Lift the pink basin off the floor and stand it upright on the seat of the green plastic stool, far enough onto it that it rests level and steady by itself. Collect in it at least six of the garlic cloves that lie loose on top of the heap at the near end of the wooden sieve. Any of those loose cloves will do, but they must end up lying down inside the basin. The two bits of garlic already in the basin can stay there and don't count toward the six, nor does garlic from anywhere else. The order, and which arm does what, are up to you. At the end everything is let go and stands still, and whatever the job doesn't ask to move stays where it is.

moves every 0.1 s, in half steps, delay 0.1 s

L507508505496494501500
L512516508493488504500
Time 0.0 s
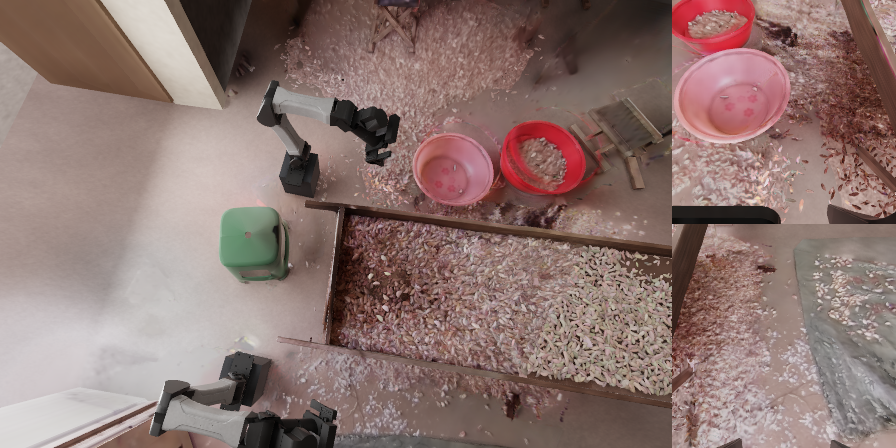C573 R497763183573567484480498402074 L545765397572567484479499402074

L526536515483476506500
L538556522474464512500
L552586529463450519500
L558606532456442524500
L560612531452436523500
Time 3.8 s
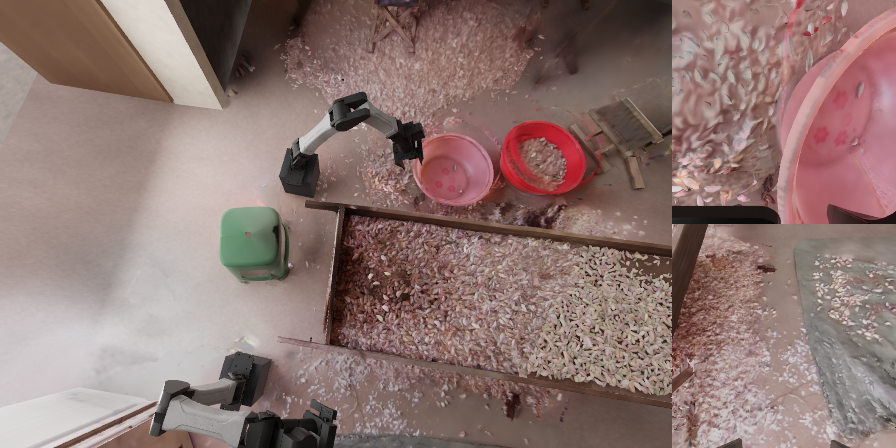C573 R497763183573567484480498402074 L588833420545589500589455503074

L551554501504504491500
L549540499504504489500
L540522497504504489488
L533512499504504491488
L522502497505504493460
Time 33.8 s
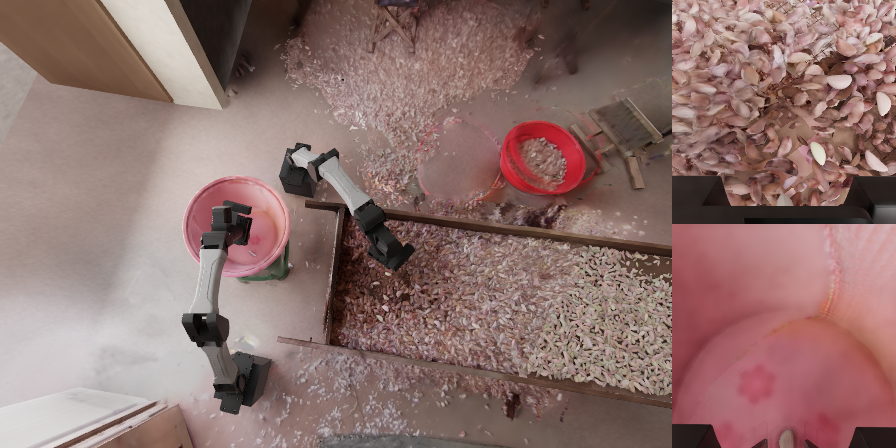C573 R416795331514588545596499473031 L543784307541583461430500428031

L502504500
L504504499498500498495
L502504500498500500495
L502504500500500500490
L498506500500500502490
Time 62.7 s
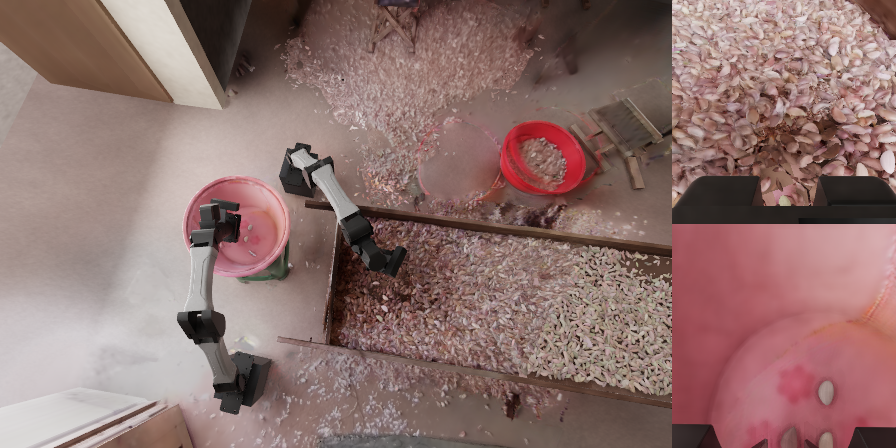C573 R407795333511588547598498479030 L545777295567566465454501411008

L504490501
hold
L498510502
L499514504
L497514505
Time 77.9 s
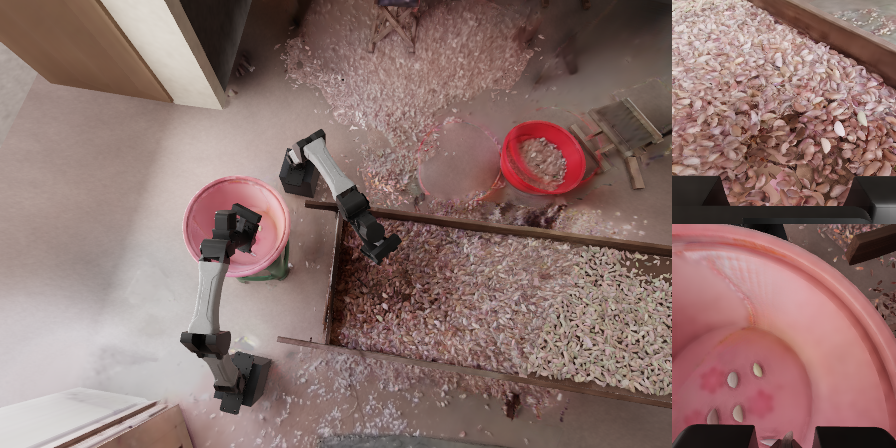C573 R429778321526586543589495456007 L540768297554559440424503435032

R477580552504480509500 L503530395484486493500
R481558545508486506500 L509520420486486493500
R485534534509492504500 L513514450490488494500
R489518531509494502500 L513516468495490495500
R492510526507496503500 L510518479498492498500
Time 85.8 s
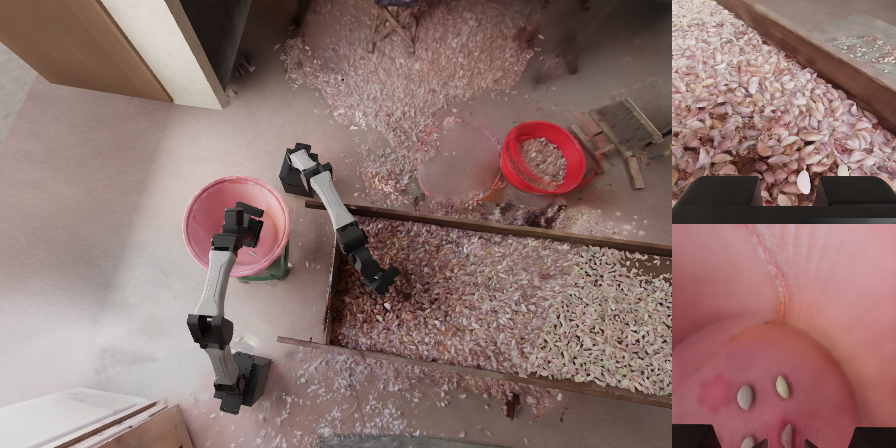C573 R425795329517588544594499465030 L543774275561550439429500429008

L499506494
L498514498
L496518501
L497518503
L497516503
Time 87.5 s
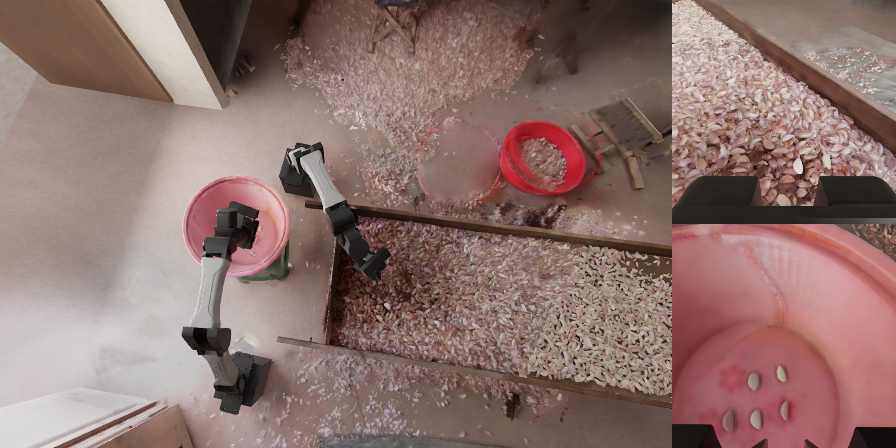C573 R425781326518586548594500465030 L535760284560548436427500431008

R477364390 L349496569530534507500
R467404362492500500500 L349516569535534509500
R456452332482500500500 L348526571537534508500
R453476328482502500500 L348524573536534506500
R458496343482504500500 L349518575534534507500
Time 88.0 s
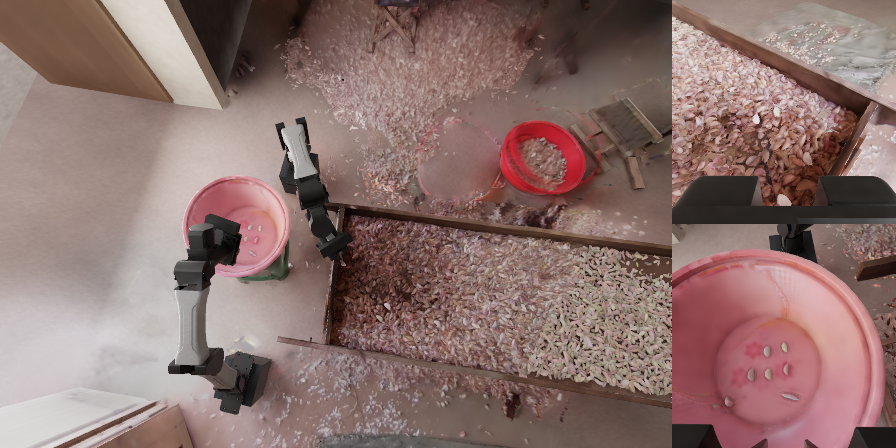C573 R419752305516583554595503467030 L503749298543557430413505450008

R466498368485506499500 L353514576534532505500
R478498404489506498500 L356512578534532505500
R485502425491506498500 L356516580534530505500
R492502448493506497500 L356516582536530504500
R496502464495506497500 L358512581534528505500
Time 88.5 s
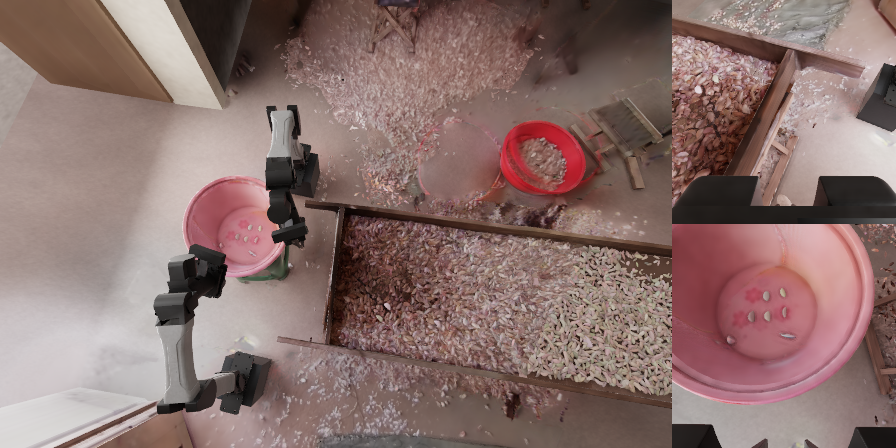C573 R412751283515587547595501468030 L471748310524568430404509475008

R501500479497506497500 L363504582531526503500
R503500487 L367500581529524502500
R504498489 L371514582529522502500
R504498491 L374532578529520500500
R504498491 L383568572533520499500
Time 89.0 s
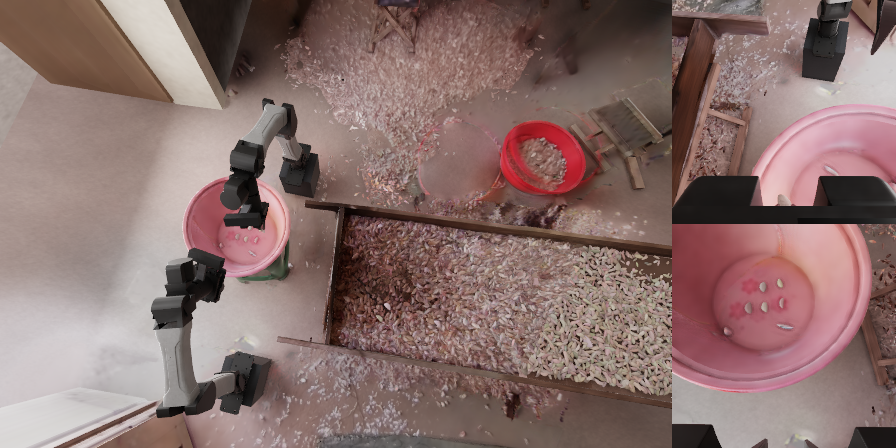C573 R412752280516588545594500467030 L440746324505578437400507502008

R505498493 L389592564532520497500
R503498493 L408624554532520497500
R501496496 L417634543527522500500
L426638527520522506500
L429632514513524511500
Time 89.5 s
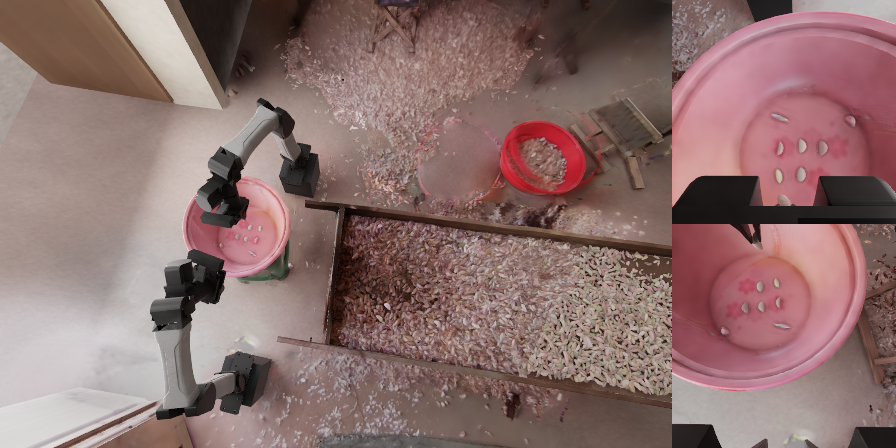C573 R412751279518588545594499466030 L421768339498590456403508522008

L433618503507522513500
L438604496503520514500
L444578488497514513500
L451562484494510510500
L462544484495506505500
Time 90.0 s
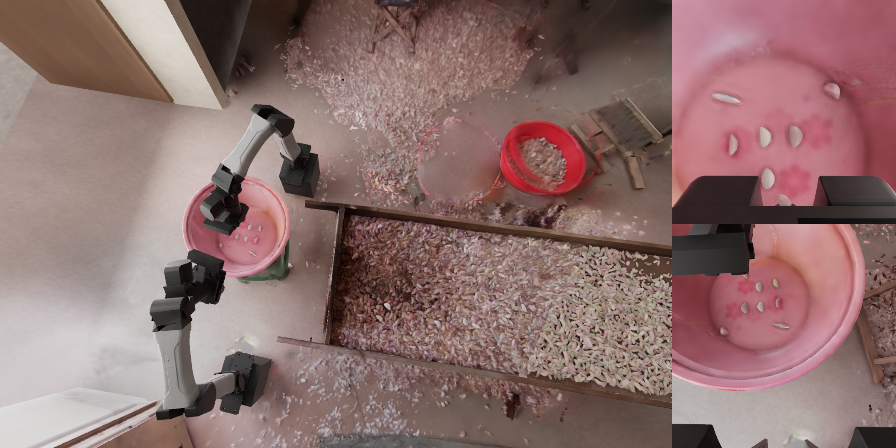C573 R412751279518588545594498465030 L414790343490593464405502532008

L470534486497502503500
L479526488
L486526493
L491524496
L493524497
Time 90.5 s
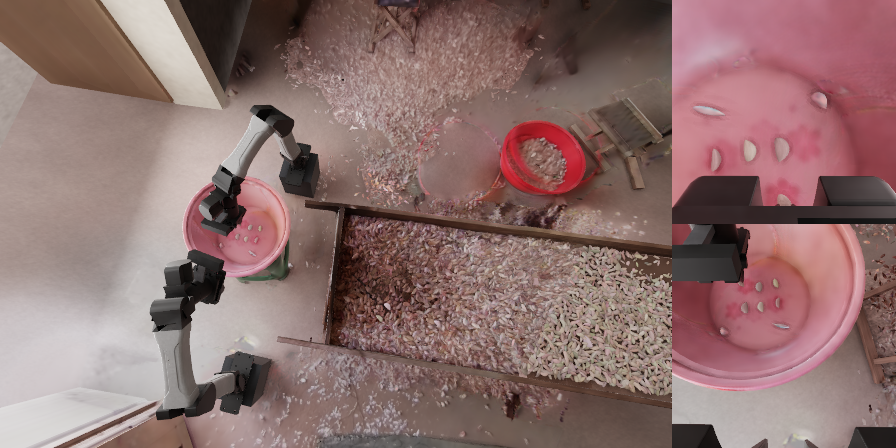C573 R412751279518588545594498465030 L410792342487591461406501534008

L494522499
L496512501
hold
hold
hold
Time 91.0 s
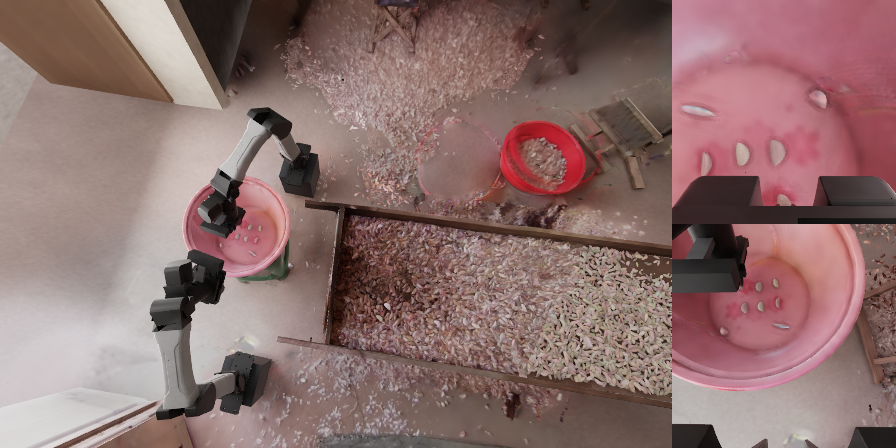C573 R412751279518588545594498465030 L409795342488592463406501534008

hold
L500498500500500500523
L500498500500502500523
L502498500500502500516
hold
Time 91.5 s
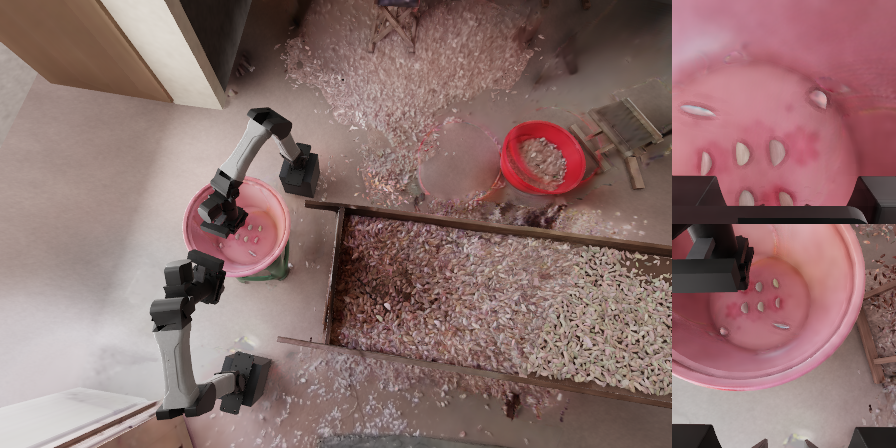C573 R412751279518588545594498465030 L409795342488592463406501534034

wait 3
L505488503
L508478506
L512454516
L517430523
L523398530
L527376539
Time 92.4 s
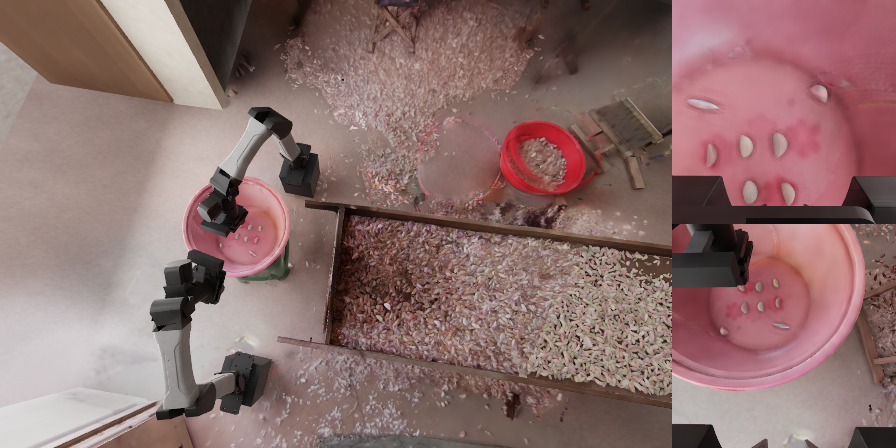C573 R412751279518588545594498465030 L410792343489593464406502534030

L533370546
L539376555
L539396557
L539412557507500494500
L534434552507500494500
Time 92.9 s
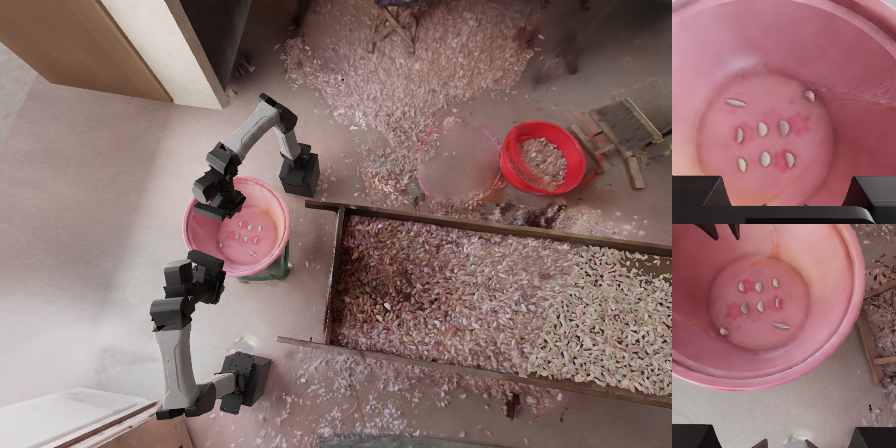C573 R412751279518588545594498465030 L413768348486591460406500534030

L529450545507500496500
L522468536505500497500
L516478527
L513484520
L507484515
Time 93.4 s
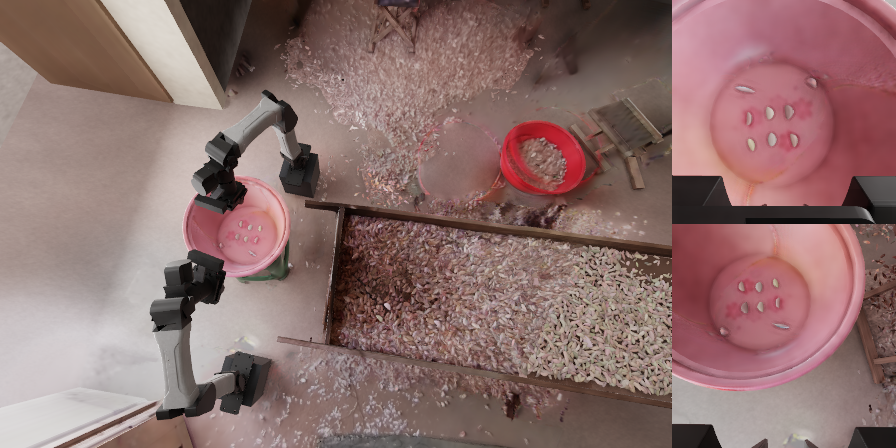C573 R412751279518588545594498465030 L417762352488592463406501534030

L507482513
L505482511
L504484509
L501488506
L501496504
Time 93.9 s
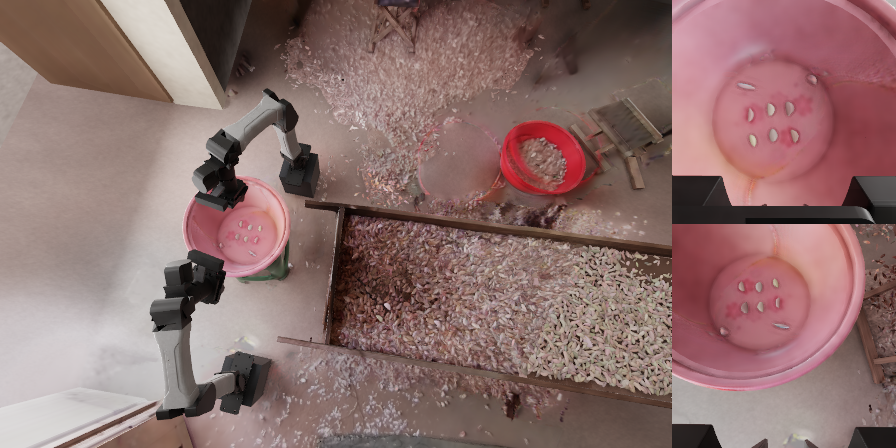C573 R412751279518588545594498465030 L417761354487592463406501534030

hold
hold
hold
hold
hold
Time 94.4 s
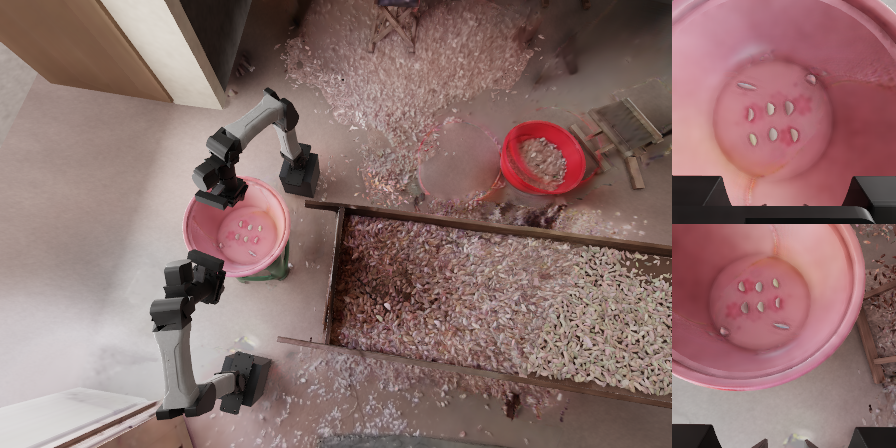C573 R412751279518588545594498465030 L417760354487592463406501534030

hold
hold
hold
hold
hold
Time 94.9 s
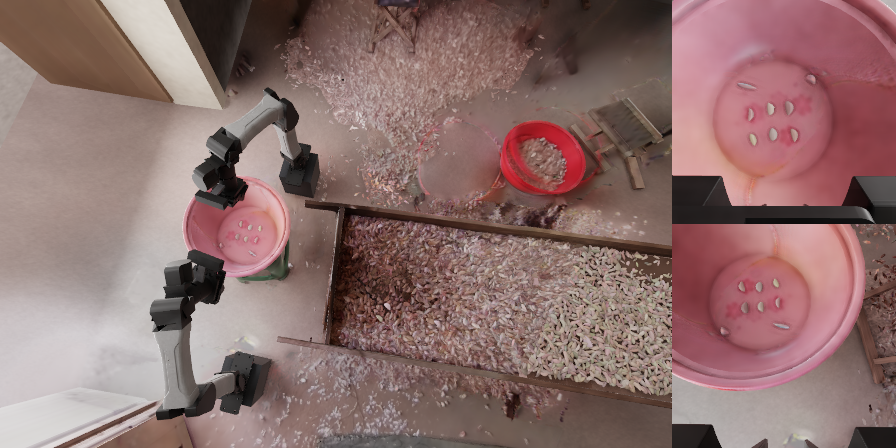C573 R412751279518588545594498465030 L417760354487592463406501534030

hold
hold
hold
hold
hold
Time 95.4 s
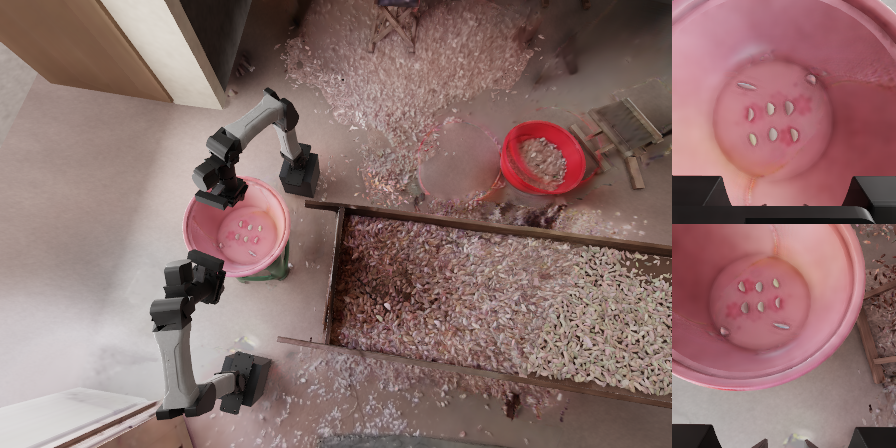C573 R412751279518588545594498465030 L417760354487592463406501534030

done
